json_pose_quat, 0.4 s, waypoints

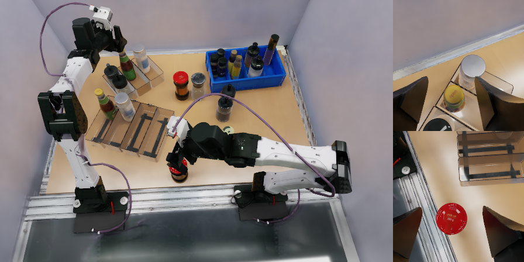R 104 5 230, 33 82 -48, 93 -38 -1, 85. L 617 236 239, 88 -37 -30, -39 -92 1, 65. Camera -200 -49 955, 46 -2 -89, -6 -100 0
{"right": {"position": [0.104, 0.005, 0.230], "rotation": [0.288, -0.715, -0.479, -0.421], "gripper": 0.085}, "left": {"position": [0.617, 0.236, 0.239], "rotation": [0.120, 0.790, -0.158, 0.581], "gripper": 0.065}}

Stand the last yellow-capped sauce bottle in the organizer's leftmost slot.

{"right": {"position": [0.096, 0.002, 0.216], "rotation": [0.281, -0.714, -0.499, -0.401], "gripper": 0.086}, "left": {"position": [0.621, 0.231, 0.242], "rotation": [0.140, 0.783, -0.177, 0.579], "gripper": 0.064}}
